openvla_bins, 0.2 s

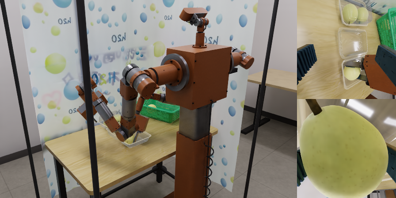R -121 239 1568, -32 94 8, 90 33 -28, 75. L -284 94 1514, 20 49 85, 70 -68 22, 80. Camera 802, 0 -94 -34

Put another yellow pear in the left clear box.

125 125 126 129 126 131 253 128 128 128 128 128 128 231
